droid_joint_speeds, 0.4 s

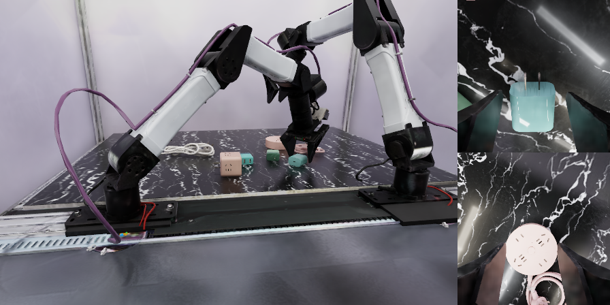R joints 17 117 108 -39 -7 -8, 501 -140 180, 61 31 -73, 45 -89 0, 52. L joints -61 141 121 -47 -3 -8, 270 -165 29, 25 -33 -91, -79 -61 0, 65. Camera -484 163 282, 95 -12 -30, -13 -99 0

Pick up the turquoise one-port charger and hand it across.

[0.00, 0.00, 0.00, 0.00, 0.00, 0.00, 0.39, 0.00, 0.01, -0.01, 0.02, 0.00, 0.00, 0.24]
